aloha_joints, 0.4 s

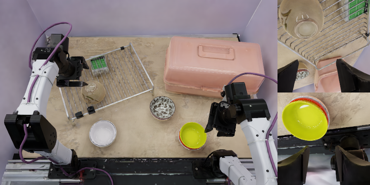R joints 3 52 56 -81 -6 20, 119 -266 163, 20 12 -97, -26 -95 -17, 46. L joints -1 90 89 -69 3 -92, 349 250 207, 31 -6 -95, 95 0 31, 70. Camera -148 5 966, 48 2 -88, 0 -100 -2
[-0.025, 1.578, 1.554, -1.211, 0.047, -1.599, 0.79, 0.053, 0.905, 0.986, -1.414, -0.104, 0.344, 0.52]

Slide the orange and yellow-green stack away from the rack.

[-0.025, 1.578, 1.554, -1.212, 0.047, -1.599, 0.80, 0.054, 0.878, 1.029, -1.466, -0.122, 0.340, 0.52]
